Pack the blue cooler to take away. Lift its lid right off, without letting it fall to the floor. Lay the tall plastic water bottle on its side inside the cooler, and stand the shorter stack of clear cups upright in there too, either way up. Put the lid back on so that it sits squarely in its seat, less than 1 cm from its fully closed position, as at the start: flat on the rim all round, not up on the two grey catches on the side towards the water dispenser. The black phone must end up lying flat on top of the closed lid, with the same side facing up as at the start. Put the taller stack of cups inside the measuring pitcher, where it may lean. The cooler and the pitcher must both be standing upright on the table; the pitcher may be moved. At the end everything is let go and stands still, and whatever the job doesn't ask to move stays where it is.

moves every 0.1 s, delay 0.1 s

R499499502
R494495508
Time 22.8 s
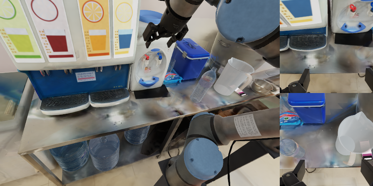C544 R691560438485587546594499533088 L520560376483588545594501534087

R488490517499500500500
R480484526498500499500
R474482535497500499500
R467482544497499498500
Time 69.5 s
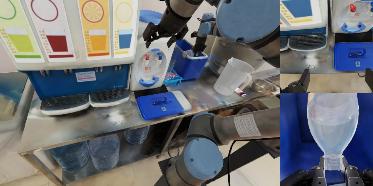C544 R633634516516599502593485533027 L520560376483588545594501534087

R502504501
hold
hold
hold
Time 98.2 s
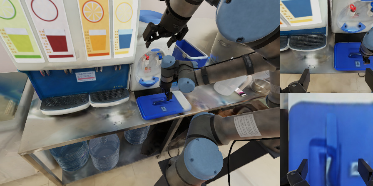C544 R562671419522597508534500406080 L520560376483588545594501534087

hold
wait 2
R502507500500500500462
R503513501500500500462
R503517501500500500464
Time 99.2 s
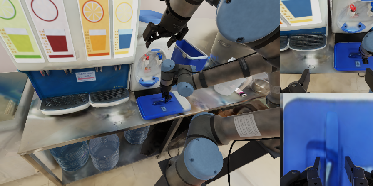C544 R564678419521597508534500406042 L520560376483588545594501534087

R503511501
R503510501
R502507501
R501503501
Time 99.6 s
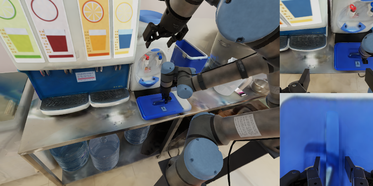C544 R564682419521597507534500406042 L520560376483588545594501534087

hold
hold
hold
R500500500500499500460
R500500500500499500460
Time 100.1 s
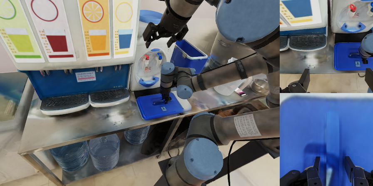C544 R565682420521597507534500406041 L520560376483588545594501534087

R500500500500500500461
R500500500500500500478
R500500500500500500478
R500500500500500500478
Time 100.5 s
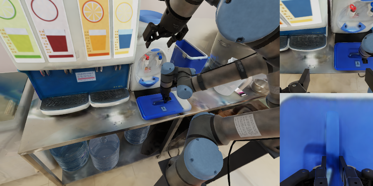C544 R565682420521597508535500406022 L520560376483588545594501534087

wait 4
R500494500
R500488500
R500482500
R498480501
R498482501
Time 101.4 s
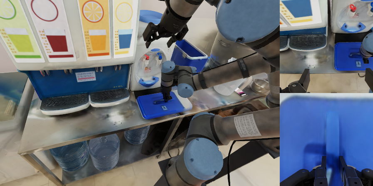C544 R565679420522597507534499406022 L520560376483588545594501534087

R498489501
R498494500
R498497500
R498497500
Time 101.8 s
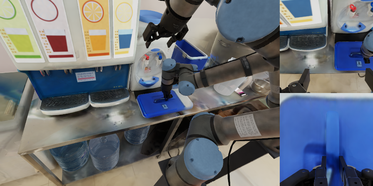C544 R565676420522597507534499406022 L520560376483588545594501534087

R498497501
R498497501
R498498500
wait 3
R503495503500499500490
R511481509500495501490
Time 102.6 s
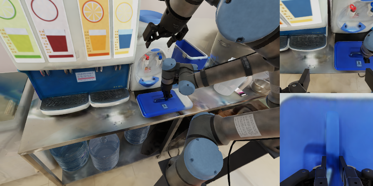C544 R565675420521597508534500406022 L520560376483588545594501534087

R524461518499490501490
R538443525499486501490
R551431530499483500490
R562424531500481501490
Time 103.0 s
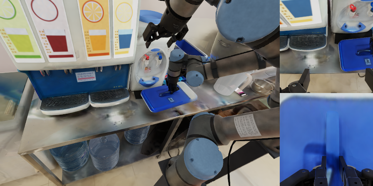C544 R574660426519598509546499411022 L520560376483588545594501534087

R571423529500479500490
R577426524501479500490
R578434519501479499490
R575444514501481499490
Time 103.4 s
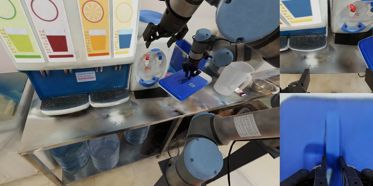C544 R599632437515598514568500426022 L520560376483588545594501534087

R566456509500483499490
R552468505501488499490
R533482502501492499490
R515493501500497499490
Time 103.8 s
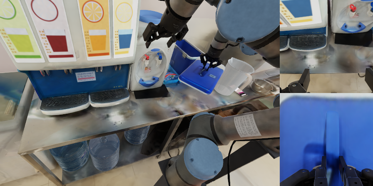C544 R621616441513597518581500441022 L520560376483588545594501534087

R505500500
hold
hold
hold
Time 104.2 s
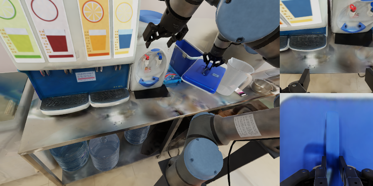C544 R624615441513597518582500442022 L520560376483588545594501534087

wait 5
R499500502
R495498507500498500490
R489494516499495500490
R484490525499492501490
R481488534498491501490
R478487541498489501490
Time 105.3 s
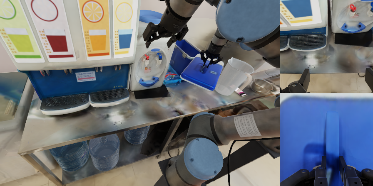C544 R620613447512598518585499448022 L520560376483588545594501534087

R476486550498487501490
R477487556498485501490
R479488564498484501490
R482490569498483501490
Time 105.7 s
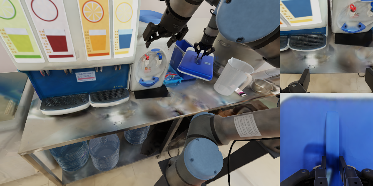C544 R611608465508598517593499463022 L520560376483588545594501534087

R486492574499482501490
R490495576499482501490
R495498578500481501490
R501501578500481501490
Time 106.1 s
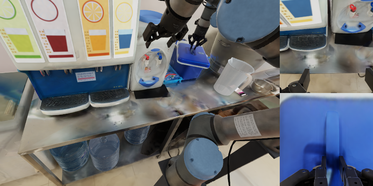C544 R606606492503599516599499485022 L520560376483588545594501534087

R507503577501481501490
R512505575502482501490
R516507571502483501490
R519508565502484500490
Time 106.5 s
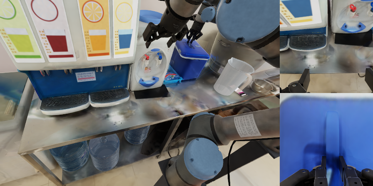C544 R608607520498598518600501509022 L520560376483588545594501534087

R521508558502485500490
R522508551503487500490
R521509543503489500490
R518507534502491500490
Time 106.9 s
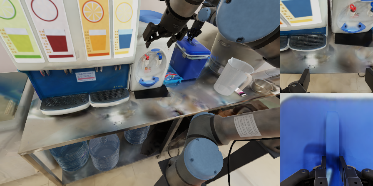C544 R615611541494598520596500527022 L520560376483588545594501534087

R514506524501493500490
R509503514501496500490
R503501506
R500499502
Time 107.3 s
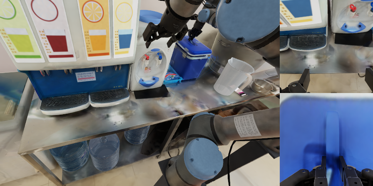C544 R620613550493598521594500535022 L520560376483588545594501534087

hold
hold
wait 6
R500504500
R500510500
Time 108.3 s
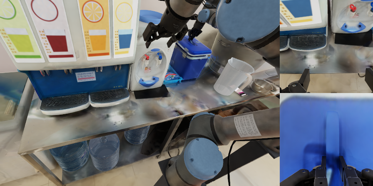C544 R620613550493597521594500535022 L520560376483588545594501534087

R500514500
R500512500
R500510500
R500510500
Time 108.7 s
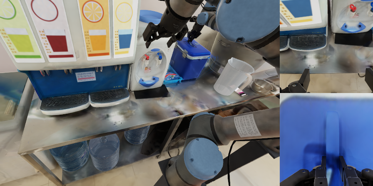C544 R620618550493597521594500535022 L520560376483588545594501534087

R500508500
R500505500
R500502500
hold
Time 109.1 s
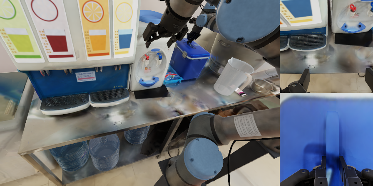C544 R620620550493597521594500535022 L520560376483588545594501534087

hold
R500501499500500500523
R500501499500500500523
R500501499500500500523
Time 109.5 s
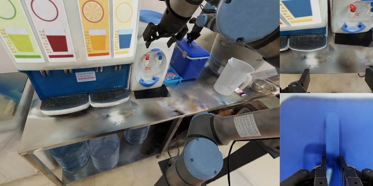C544 R620620550492597521594500535027 L520560376483588545594501534087

R500500500499500500513
hold
hold
R501504500
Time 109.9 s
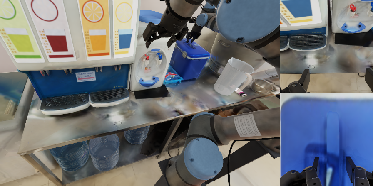C544 R620619550492598521594500535045 L520560376483588545594501534087

R501502500
hold
hold
hold
R500494500500500500540
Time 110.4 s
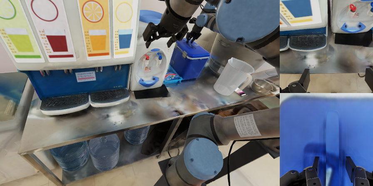C544 R620620550492598521594500535045 L520560376483588545594501534087

R500488500500500500540
R500483500501500500540
R500483500501500500527
R500484500500500500514
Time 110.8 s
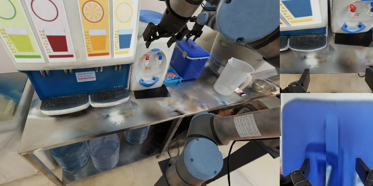C544 R620617550493598521594500535081 L520560376483588545594501534087

R499487500
R499495500
hold
hold
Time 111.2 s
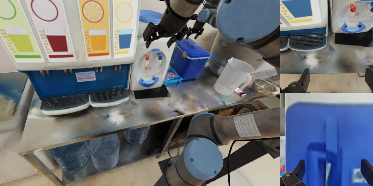C544 R620613550492598521594500535087 L520560376483588545594501534087

R504500500500501500500
R515499499499505501500
R533496497498512501500
R551491493497518502500
R567491488496524501500
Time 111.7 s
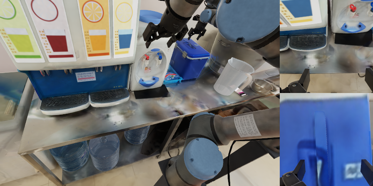C544 R627613549494598519597501526087 L520560376483588545594501534087

R581491482496528502500
R591491474495533502500
R599492465495536502500
R603494455494539502500
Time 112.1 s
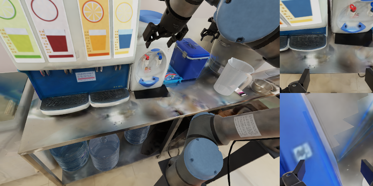C544 R658612542498599514599503489087 L520560376483588545594501534087

R606497445494541502500
R605499434494542502500
R601503425494543501500
R595506418494543500500
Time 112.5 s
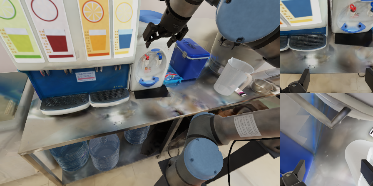C544 R696612522502600506580502441087 L520560376483588545594501534087

R587510413494543500500
R577512410495541500500
R566514410496538499500
R555515413496535499500
